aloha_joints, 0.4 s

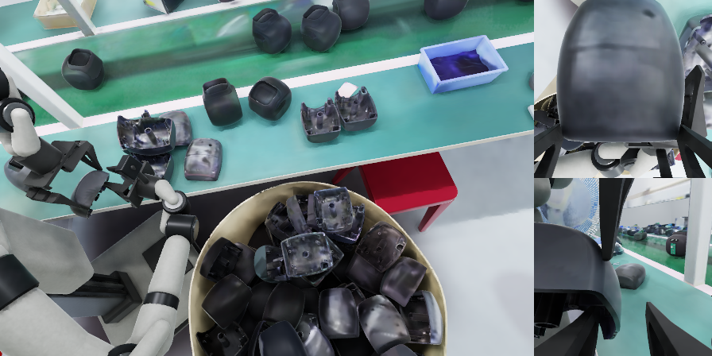R joints -25 58 -53 -120 51 -12 -81, 237 20 144, -60 79 12, 78 61 -10, 36. L joints -102 51 -77 -133 -37 -59 -38, 208 -20 210, 4 -23 -97, 79 60 -11, 89. Camera 408 -480 752, 18 36 -92, 77 -63 -10
[-1.773, 0.883, -1.344, -2.322, -0.654, -1.030, -0.656, 0.99, -0.437, 1.020, -0.933, -2.088, 0.897, -0.217, -1.416, 0.40]

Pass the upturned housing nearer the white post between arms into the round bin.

[-1.773, 0.883, -1.344, -2.322, -0.654, -1.030, -0.656, 0.53, -0.437, 1.014, -0.935, -2.088, 0.894, -0.213, -1.416, 0.00]
